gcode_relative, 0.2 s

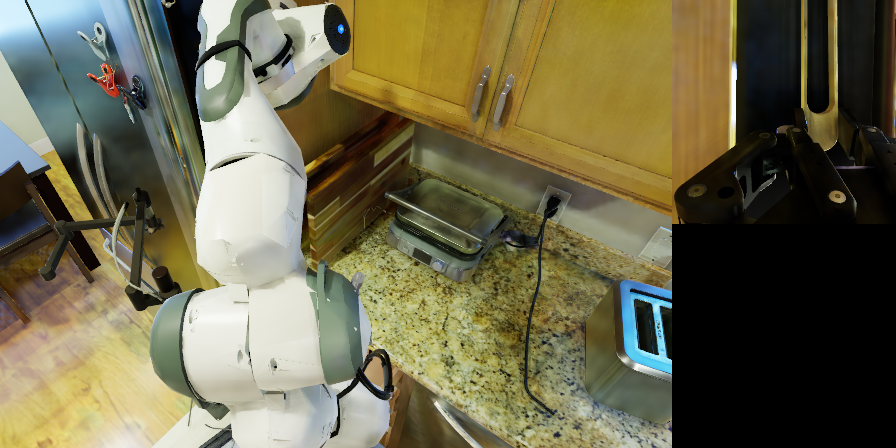R 300 498 698, 0 94 -34, -100 -1 -1, 25. Camera -203 -220 1051, 55 45 -70, 62 -78 -1

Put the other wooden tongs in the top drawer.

G91 G1 X0.0 Y-2.1 Z0.5 A0.0 B0.0 C0.0 S0.1
